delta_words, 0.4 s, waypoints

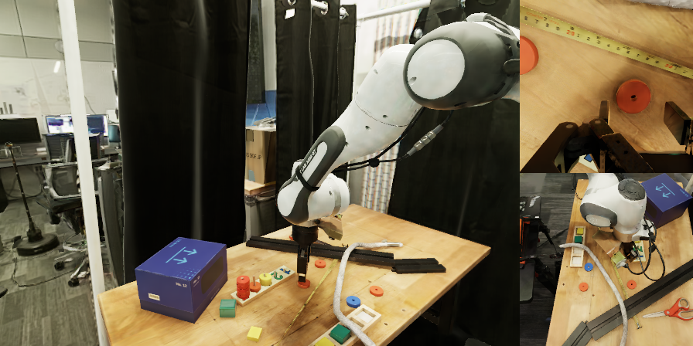R 117 498 752, 0 100 0, -23 0 -97, 52. Camera 537, -1 24 97, 100 2 0

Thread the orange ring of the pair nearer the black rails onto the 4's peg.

R right 1 down 22 tipaway 0 open 1
